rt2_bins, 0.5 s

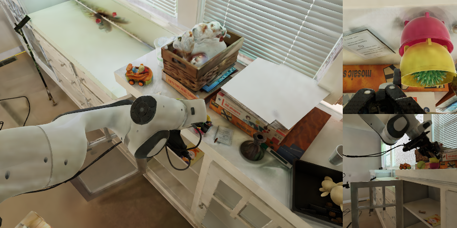R 682 -206 454, 69 -19 -69, 27 96 0, 56. Camera 204 -373 1081, 54 34 -77, 53 -85 0

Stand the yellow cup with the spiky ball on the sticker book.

0 127 128 131 128 128 128 210
